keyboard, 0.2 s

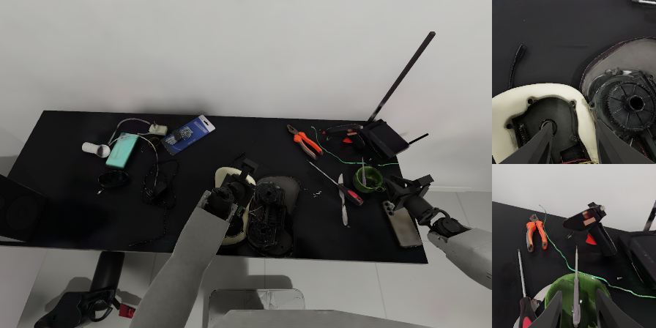R 480 735 335, -34 28 90, 94 0 35, 27. L 3 757 329, 34 74 58, 84 4 -54, 37. Base. Camera 893, 0 88 47, 100 0 0

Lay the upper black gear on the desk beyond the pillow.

R> d4 r3 s6 L> d45 f6 s19 k2 e6 l1
